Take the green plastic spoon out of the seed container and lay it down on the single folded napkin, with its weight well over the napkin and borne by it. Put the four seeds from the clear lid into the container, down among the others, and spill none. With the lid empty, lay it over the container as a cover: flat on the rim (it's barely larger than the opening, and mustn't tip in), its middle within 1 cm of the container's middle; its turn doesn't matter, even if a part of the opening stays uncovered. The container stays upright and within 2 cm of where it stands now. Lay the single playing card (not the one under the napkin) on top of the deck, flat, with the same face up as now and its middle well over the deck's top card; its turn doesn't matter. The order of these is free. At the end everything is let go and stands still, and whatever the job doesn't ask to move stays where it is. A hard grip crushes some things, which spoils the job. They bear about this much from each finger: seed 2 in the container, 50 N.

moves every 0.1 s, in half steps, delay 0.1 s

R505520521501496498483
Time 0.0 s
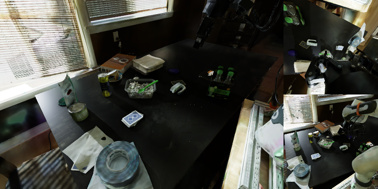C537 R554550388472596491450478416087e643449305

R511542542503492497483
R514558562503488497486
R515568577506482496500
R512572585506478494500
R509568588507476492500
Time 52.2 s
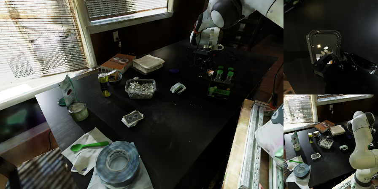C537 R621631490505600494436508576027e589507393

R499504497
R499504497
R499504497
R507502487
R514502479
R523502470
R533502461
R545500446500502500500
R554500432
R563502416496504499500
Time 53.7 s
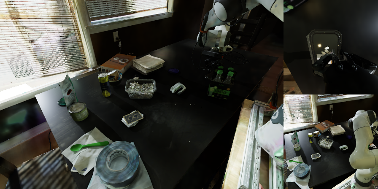C537 R634631481505600497438506579028e591501392

R576504374494510500500
R562500390494508500500
R562504390494510500500
R562502390494510500500
R562500386494510500500e512452483
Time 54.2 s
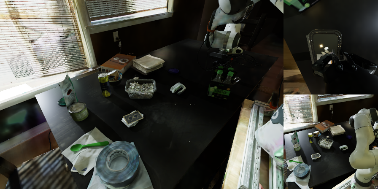C537 R644631472505600497442506581028e593496391

R578498364494514500500
R570496368492512499500e516444480
R568494367492512499500e516442480
R566492368491512501500
R537494403495508502500
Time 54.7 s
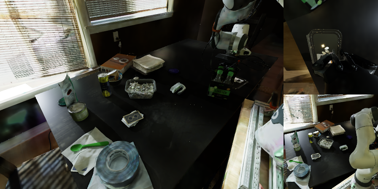C537 R654631461505600495447507584028e595493390

R532496409497508503500
R531492411497508503500e510460482
R530490409497508503500
R532494409495508502500
R526492420497508501500
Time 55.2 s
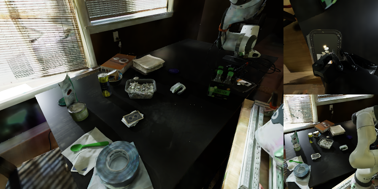C537 R660631453505600494451507587028e597490389

R522486425497506501500e509462482
R524488419497506501500
R520486424497506503500
R514490437497506503500
R509486446
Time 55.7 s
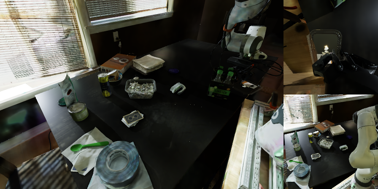C537 R664631446504600494454508588028e599488389

R507484451
R507484451
R506482453499504502500
R502482458
R500480464
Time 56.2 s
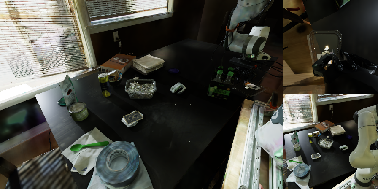C537 R666631444504600493455508589028e600487389

R496480469
R497480471
R497480473
R497480473
R500500500500500500500
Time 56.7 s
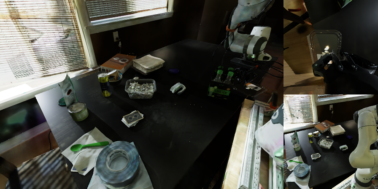C537 R666631441504600492456509589028e600486388

R500500500
R500502506
R500502506
R500502506
R500502506
R499504504
R499504504
R499504504
R499504504
R499504504
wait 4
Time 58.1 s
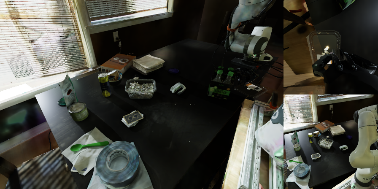C537 R666631441504600493455508589028e600486388

hold
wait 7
R500490500
R500480500
R500464494
R500446483
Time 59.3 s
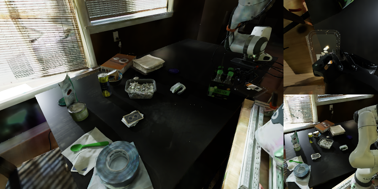C537 R666630442505600493455508589028e600485387

R496428458506500500500
R490414431510500501500
R490406397518500502518
R490402373527498507518
R494412368534498512515
